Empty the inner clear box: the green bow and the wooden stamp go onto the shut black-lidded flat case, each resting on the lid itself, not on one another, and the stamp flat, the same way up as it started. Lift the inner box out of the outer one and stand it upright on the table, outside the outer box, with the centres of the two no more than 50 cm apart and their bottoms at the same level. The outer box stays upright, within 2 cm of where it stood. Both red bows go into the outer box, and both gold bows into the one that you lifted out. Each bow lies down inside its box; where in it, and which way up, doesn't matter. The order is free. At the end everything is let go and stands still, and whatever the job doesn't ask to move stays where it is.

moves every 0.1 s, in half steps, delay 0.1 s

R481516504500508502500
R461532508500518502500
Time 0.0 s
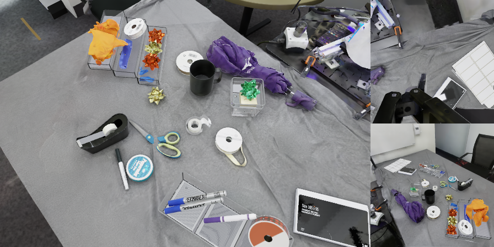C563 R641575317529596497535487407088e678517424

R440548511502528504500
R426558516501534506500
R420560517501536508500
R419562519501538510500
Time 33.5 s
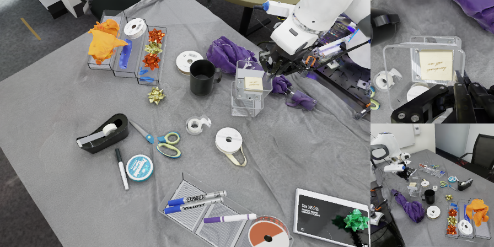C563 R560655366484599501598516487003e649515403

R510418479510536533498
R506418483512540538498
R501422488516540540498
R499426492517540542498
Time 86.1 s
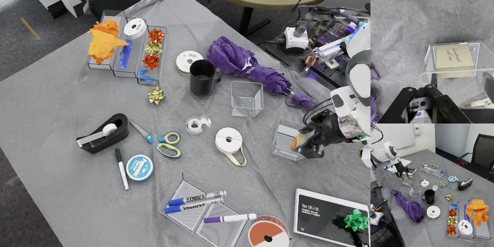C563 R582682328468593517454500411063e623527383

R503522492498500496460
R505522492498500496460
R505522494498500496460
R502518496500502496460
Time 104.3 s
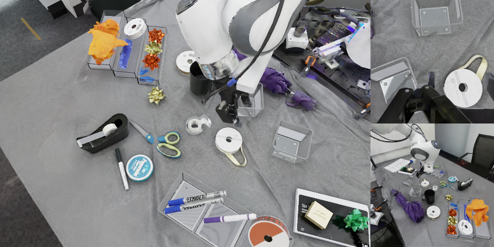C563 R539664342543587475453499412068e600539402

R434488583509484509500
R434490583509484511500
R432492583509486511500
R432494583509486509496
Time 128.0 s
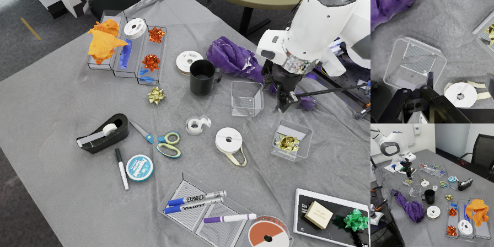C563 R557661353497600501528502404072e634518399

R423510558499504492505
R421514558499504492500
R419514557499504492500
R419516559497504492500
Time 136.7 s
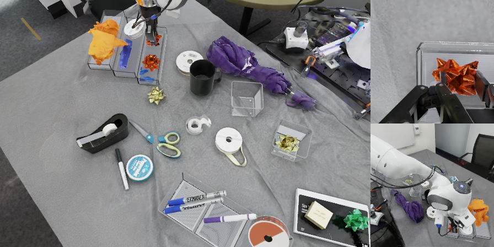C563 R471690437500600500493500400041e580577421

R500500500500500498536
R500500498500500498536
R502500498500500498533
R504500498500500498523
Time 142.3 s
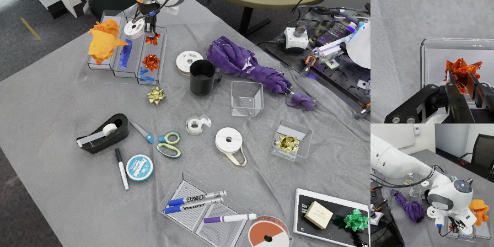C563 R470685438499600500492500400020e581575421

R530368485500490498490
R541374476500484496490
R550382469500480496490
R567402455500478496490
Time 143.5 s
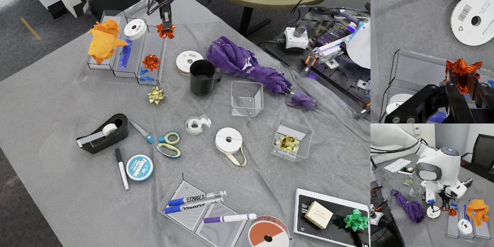C563 R488663418502600500516499401020e595545414

R606470435502480504490
R606470435502480504490
R604470435502480504490
R604470435502480504490
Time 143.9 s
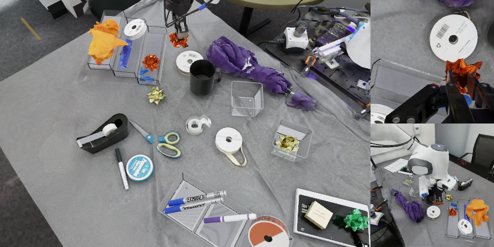C563 R499663408502600499525499403020e601538412

R602470437502480504490
R602472437501480506490
R599472439501480506490
R601472439501480506490
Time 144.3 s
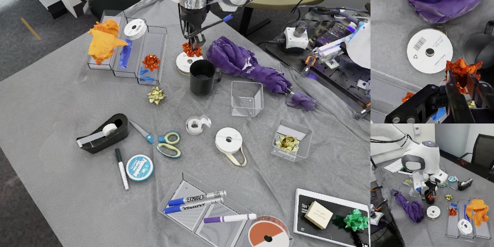C563 R509663398503600499533498406020e607532409

R601472441501480506490
R599472441503480506490
R599472441503480506490
R597474441501480506490
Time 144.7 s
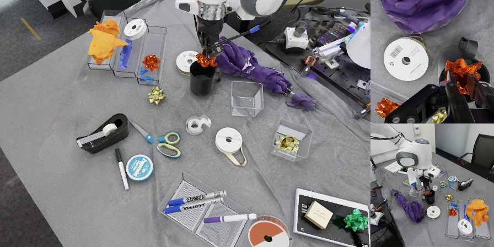C563 R520663388503600499542498409020e613528406

R597474443501482506490
R597476444501482506490
R597476444501484506490
R595480444501484506490
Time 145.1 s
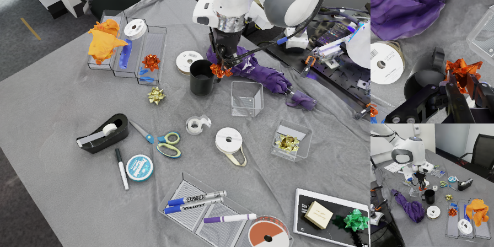C563 R531663378503600499549498413020e618525404

R593484446501484506490
R572484464501490508490
R566492471501490508490
R557498478501490508490
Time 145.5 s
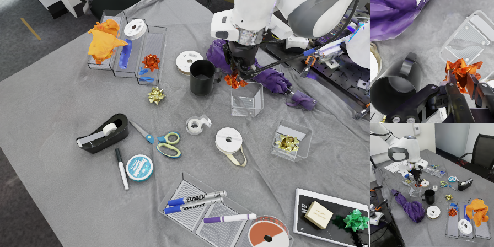C563 R540664370503600499556498417019e622523402

R555504478501488506490
R546500485501490506490
R537502490501492506490
R528504497501492506490
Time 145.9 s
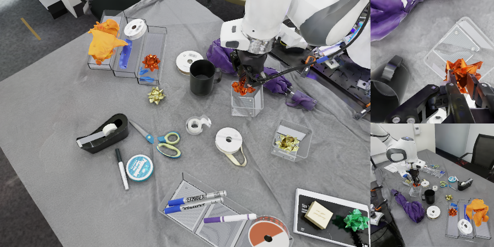C563 R545666367503600499560498420019e623522401

R524506499501494506490
R520508498501494506490
R519510496501494506490
R519512496501494506490
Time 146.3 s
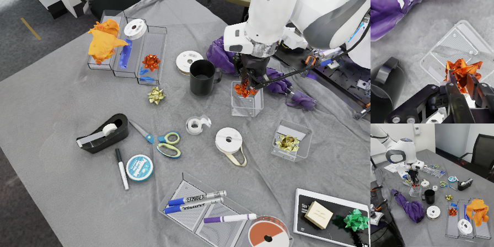C563 R546669366502600500562499421019e623523401

R519512496499494506490
R516508498500496504490
R516502500
R514496500502496504490
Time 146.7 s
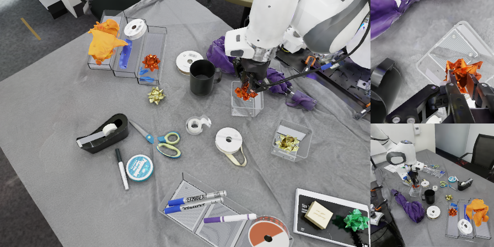C563 R547671366502600500563498422019e621524400

R512490499501496506490
R510490499501498506490
R510488499499498506490
R512490501
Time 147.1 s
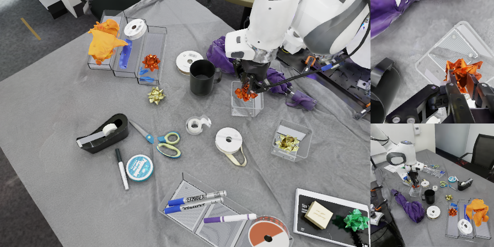C563 R547672365502600500564499423019e621524400

R512488503
R509488505
R506488503
R504492502
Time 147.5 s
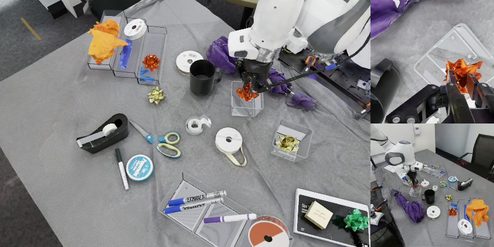C563 R549671366500600500564500423019e622523400

hold
hold
hold
R498504498
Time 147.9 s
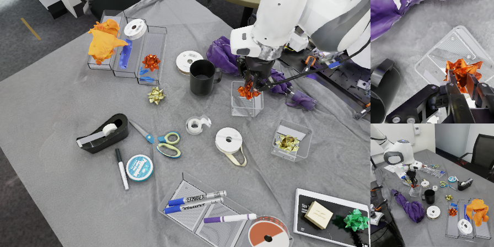C563 R549670366500600500564500423019e624522401

R498504498
R496504498
R496504498
R496504500
R496504498
R496504498
R496520498
R494538497
R490554497
R488564497
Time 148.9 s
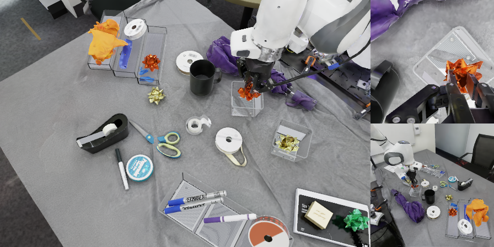C563 R550673366500600500564500423019e621523400

R486550498
R486546500
R486538498
R488536499
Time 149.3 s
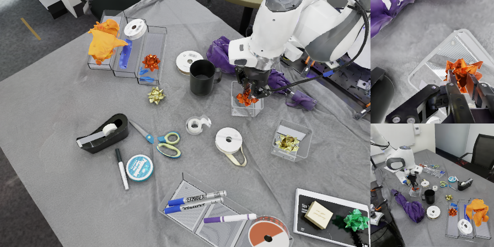C563 R550680366500600499564499423019e616527399

R488526499
R490524501
R490522501
R490522501
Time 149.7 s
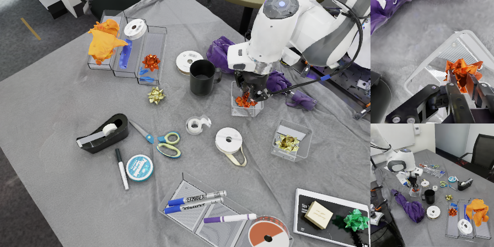C563 R550684366501600499564499423019e613529399

R492522501
R492524501
R492522503
R490516503502500502540
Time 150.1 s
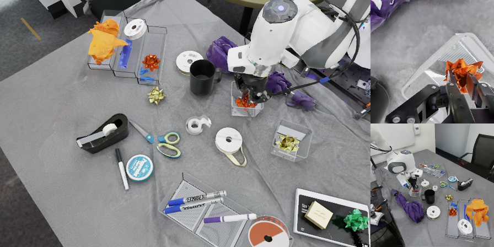C563 R551687366501600499564499423019e611530398

R488510501502500502540
R488506501502500502540
R488502501502500502538
R488502501502500500528
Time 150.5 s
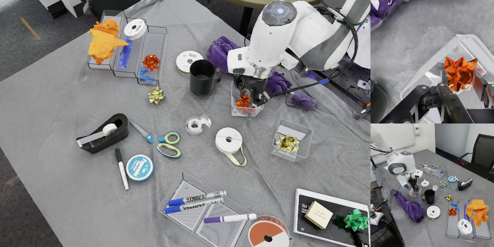C563 R550688366500600500564499423047e610531398

R490502503502500500519
R492502501502500500509
R496504502
hold
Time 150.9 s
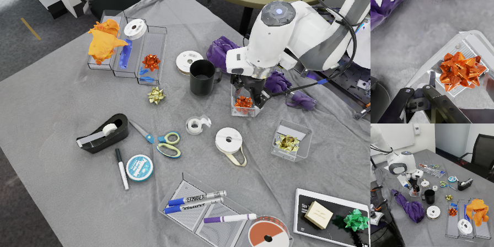C563 R549688366500600500564500423066e610531397

hold
hold
hold
hold
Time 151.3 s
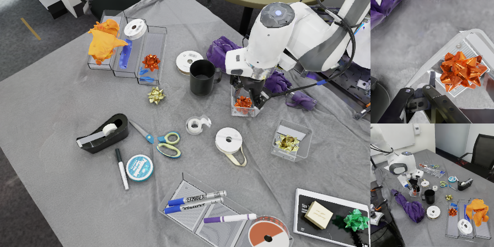C563 R549688366500600501564500423066e610531397

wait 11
R506482503
R513466506
R513440506
R515420506
R516402504
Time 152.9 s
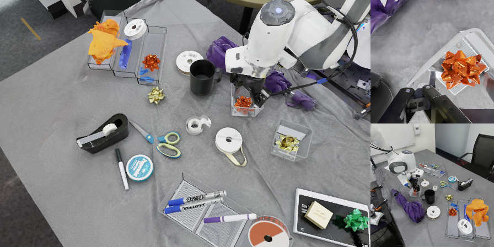C563 R548684366500600502564501423066e613529398

R517394506
R505396511496504500500
R494402515496508500500
R471426527496510500500
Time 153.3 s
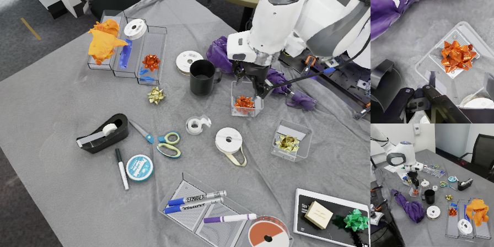C563 R547669366500600502561502421066e622523400

R452448535496512500500
R433472541496510500500
R423488544496508498500
R417500543494508497500
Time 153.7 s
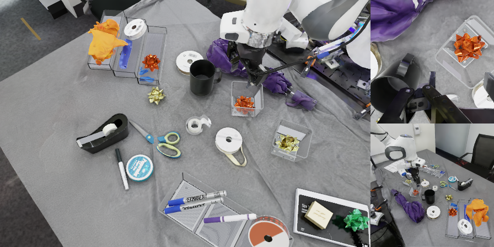C563 R539661372499600503555503417066e625522402

R411510540494508497500
R409516538494508497504
R409520538494508497500
R407520536494508497505
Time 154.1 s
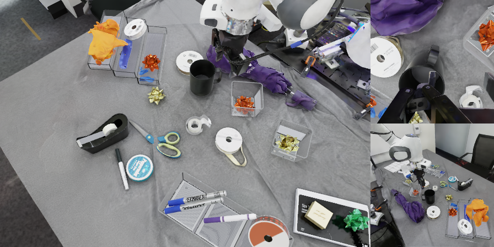C563 R527660380498600503550503413070e619524403

R407518536494508497500
R405518536494508497500
R405516538494508497500
R405518538494510497500
